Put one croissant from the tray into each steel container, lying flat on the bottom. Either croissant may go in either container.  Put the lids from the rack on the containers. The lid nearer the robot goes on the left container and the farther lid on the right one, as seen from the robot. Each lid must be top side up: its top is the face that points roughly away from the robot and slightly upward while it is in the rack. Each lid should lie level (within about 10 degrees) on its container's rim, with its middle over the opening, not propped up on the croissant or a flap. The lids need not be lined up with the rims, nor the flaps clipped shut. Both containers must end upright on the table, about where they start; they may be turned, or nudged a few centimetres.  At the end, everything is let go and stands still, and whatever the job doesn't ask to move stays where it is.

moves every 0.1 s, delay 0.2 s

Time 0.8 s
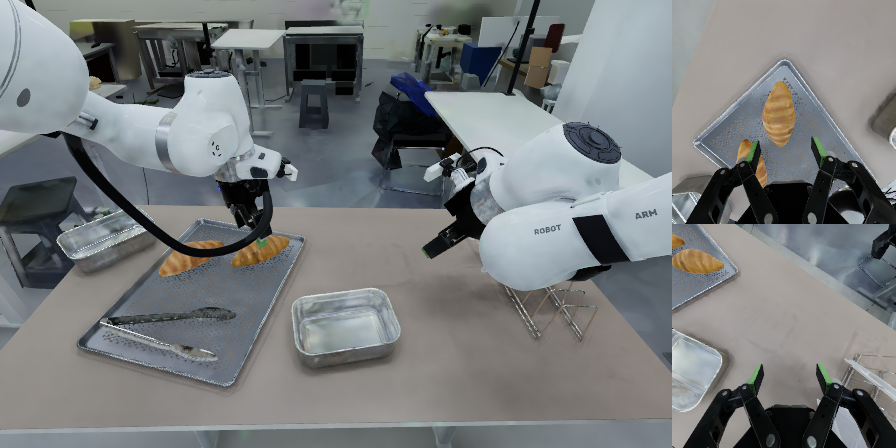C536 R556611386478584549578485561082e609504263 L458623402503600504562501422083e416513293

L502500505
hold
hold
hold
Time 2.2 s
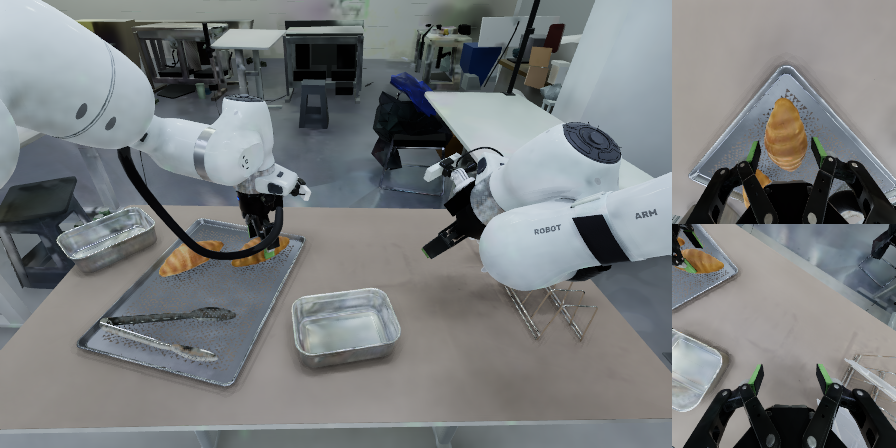C536 R556611386478584549578485561082e609504263 L460637406499600499555500417083e422520305

L501503501501500499460
L501501500500500499460
L500500499500500500460
L500501499500500500460
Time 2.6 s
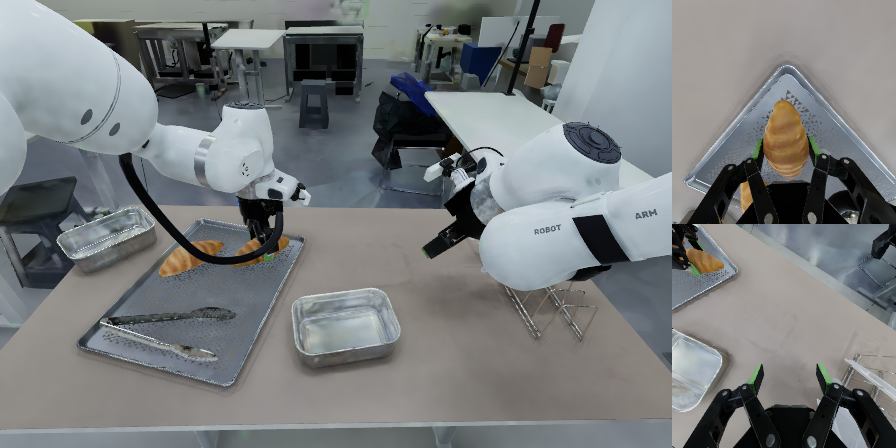C536 R556611386478584549578485561082e609504263 L460638406500600500555501417063e422521306

L500501500500500500460
R504493500499499499500 L500493500500500500460
R508487501499497498500 L500485500
R518469502497492494500 L500464499500501500490
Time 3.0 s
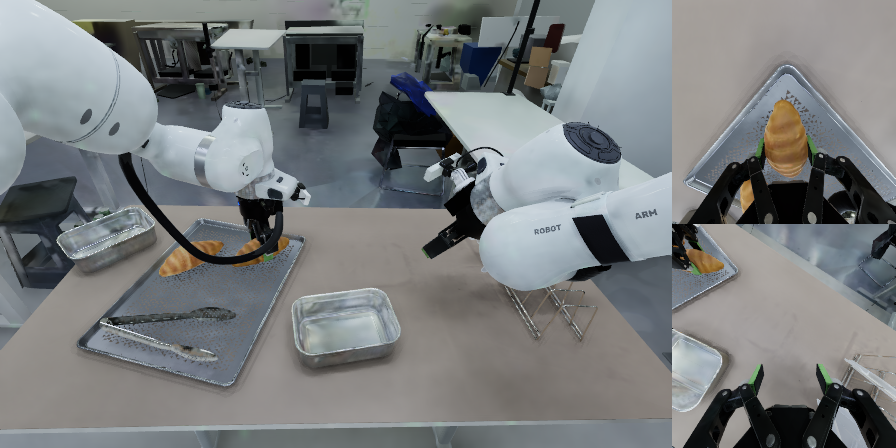C536 R557611386478584549578485561082e610504262 L460638406500600500555500417063e422520305

R525458502496488491500 L500450498500502500490
R535446503494483486500 L508449488499505500490
R540446503494478482500 L516459479499507500490
R553464506495476479474 L531480464500509501490
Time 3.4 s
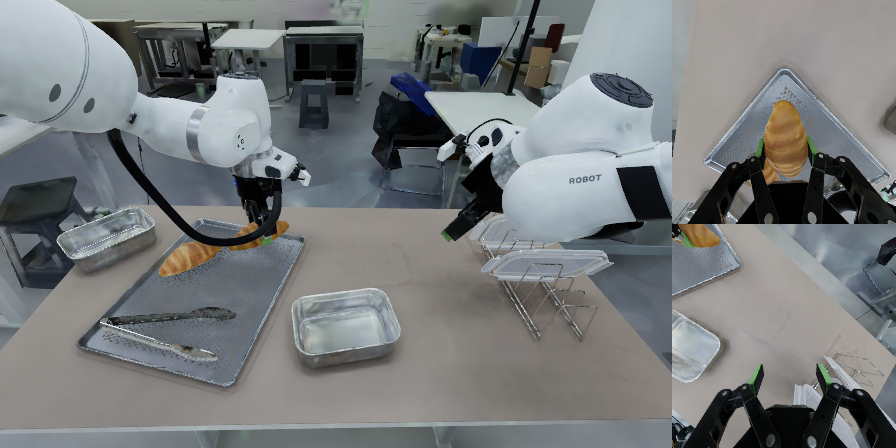C536 R567595387482589542563478575082e615505256 L461620405500600500552500415063e420516299

R562481508498475478474 L538493453501510501490
R566500508501478480461 L543502446500510500490
R562504508502481483470 L542502449501509500490
R552505506503486488479 L540502450501509500490
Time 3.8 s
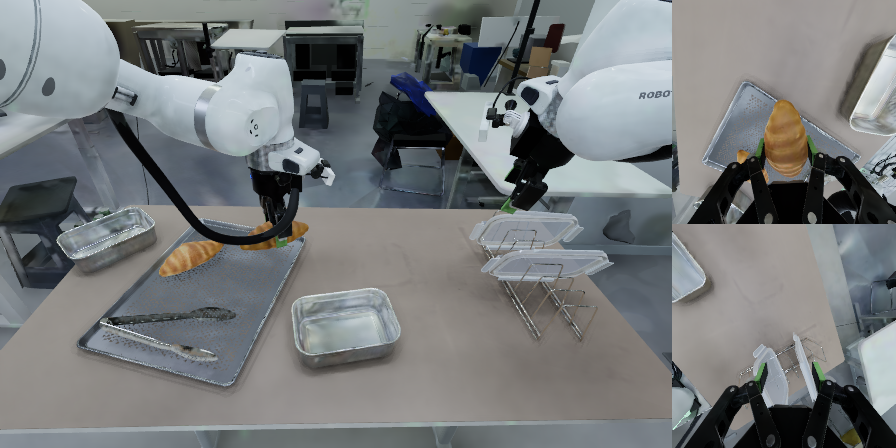C536 R588585390495594535529468590066e618506253 L475615389500600500541500409063e419512290

R544505505503490492488 L542503448501509500490
R527504503502494495500 L541504449500508500490
R517503502501497497500 L540505452500507500490
R505500501 L534505460501505500490
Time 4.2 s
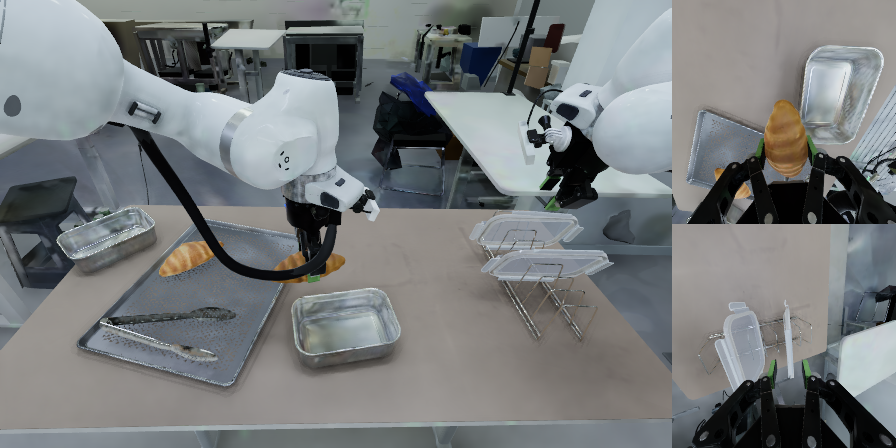C536 R611587393504592538505462592040e620506252 L495617365500600500526500403063e420510282

R503500501 L527505467501504500490
L516503481
L511502489
L504501497
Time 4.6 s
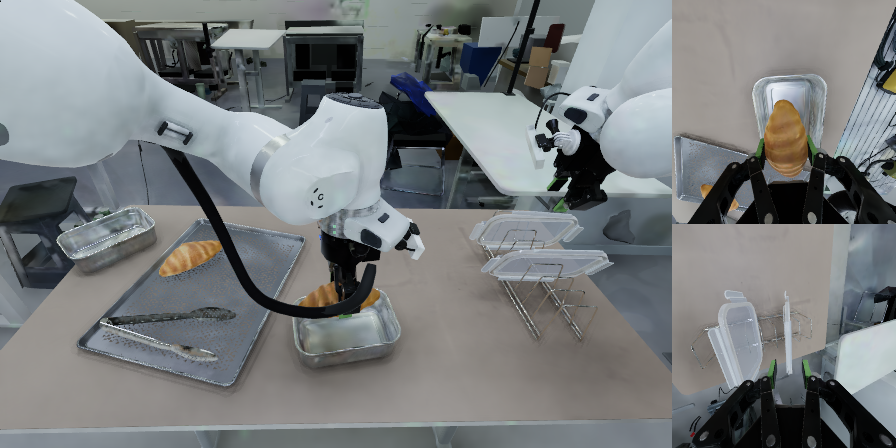C536 R612587394505592538503461592040e621507252 L508619350499600500519500402063e422510279

hold
hold
hold
hold
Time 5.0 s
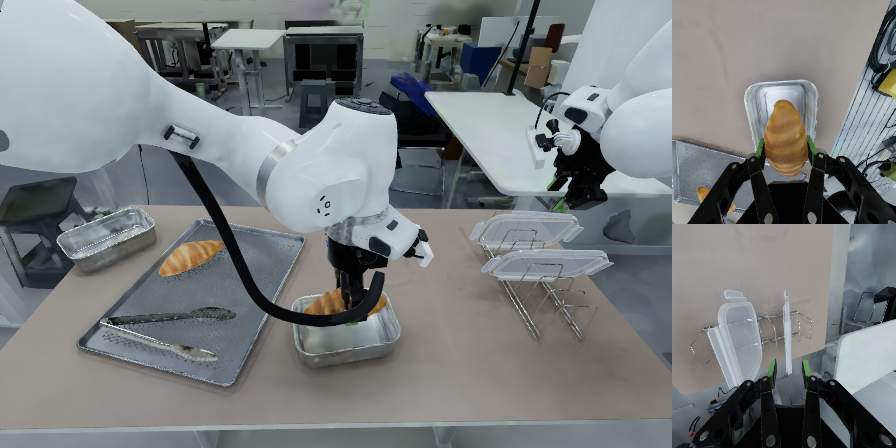C536 R612587394505592539503461592040e620506253 L509619349500600500520500402064e423510280

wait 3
R498508503499499500500 L500507501
R497516507498498500500 L500515502
R497525512 L501529503
R499528514 L501536503
R500522510499500501492 L501532501
R499516506499500501492 L501524500
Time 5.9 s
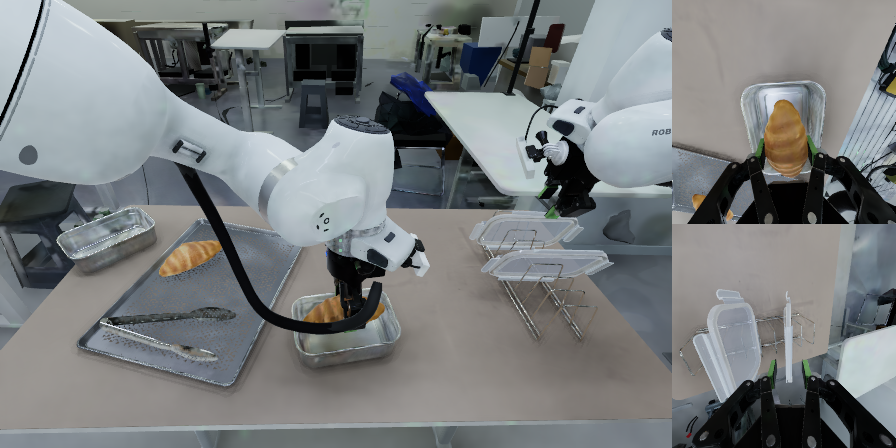C536 R612596398505593537501463593040e619505259 L509629350499600500520500402064e425511282

R499504503500500501460 L500515500
R499501501500500500467 L500513500
R499500500500500500469 L500508501500501499514
R499500499500500500479 L501504501500501500514
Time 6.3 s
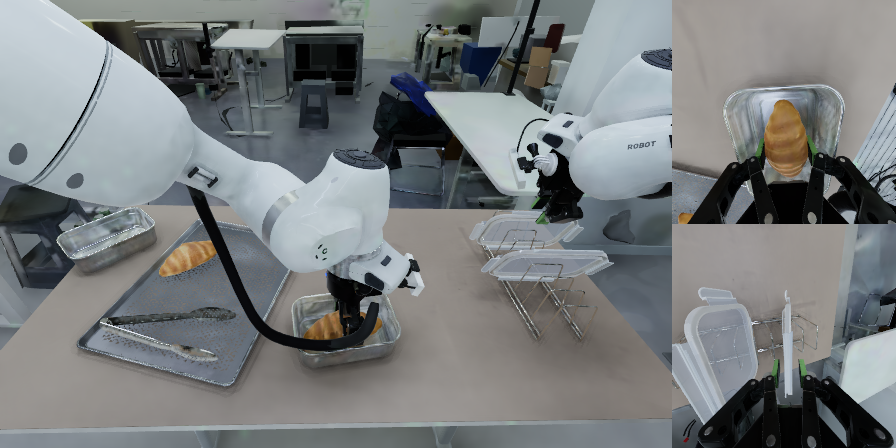C536 R612600399504593536502463593026e618505263 L509636350499600500520500402064e427513285

R500500499500500500487 L500500500500500500514
R500500499500500500494 L500500499500500500509
R500500499500500500494
R500500499500500500494
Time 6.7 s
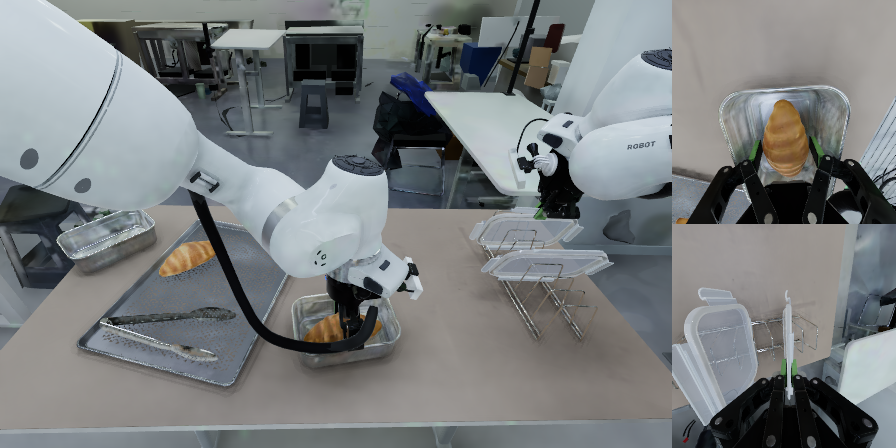C536 R612600399504593537501463593006e618505263 L509638350500600501519501402078e428513286

R500493499 L500492500
R500485500 L500485500
R500466500 L499468499
R500453500 L499457499
R498447499 L489458505499496500500
